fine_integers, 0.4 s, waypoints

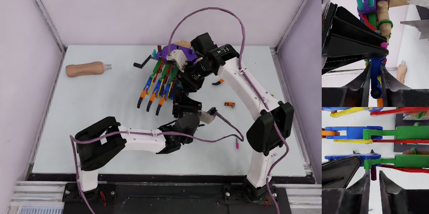R 350 -57 210, 16 55 -82, 93 -35 -6, 14. L 328 -30 213, 99 -11 -6, -6 2 -100, 14. Camera -174 18 958, 51 2 -86, 2 -100 -1
34981,-5698,20983,-22123,-15018,-6525,1362,32761,-3000,21283,-11847,13441,-12434,1393

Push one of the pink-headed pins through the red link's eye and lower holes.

34512,-6147,20923,-22266,-15107,-6261,1472,32693,-3140,21358,-11781,13490,-12541,0
